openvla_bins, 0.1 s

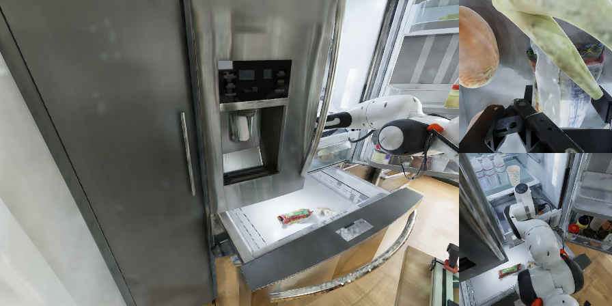R 475 -35 1158, 3 69 73, -81 44 -38, 66. Camera 768, -2 -90 -43

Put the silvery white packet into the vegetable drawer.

128 126 127 129 128 128 232
